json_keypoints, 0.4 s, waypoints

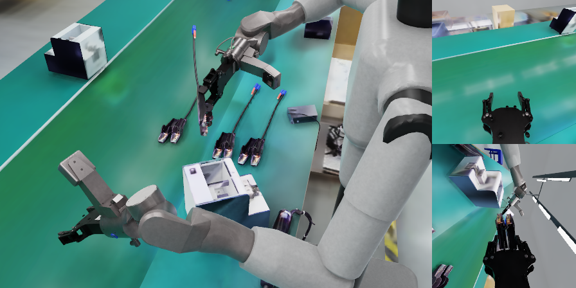R 415 -27 221, 22 95 -20, 1 21 98, 50. L 575 338 114, 79 -22 -57, -27 -96 0, 70. Camera 136 787 797, 23 -73 -64, -96 -29 0
{"right": {"points": [388.9, -141.2, 245.3, 415.2, -34.0, 186.6, 415.7, -19.5, 255.4]}, "left": {"points": [479.9, 364.9, 182.2, 562.5, 295.0, 113.5, 586.9, 381.8, 113.7]}}

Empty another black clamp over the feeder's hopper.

{"right": {"points": [400.4, -184.2, 246.5, 428.7, -77.9, 196.4, 437.8, -71.6, 223.4]}}
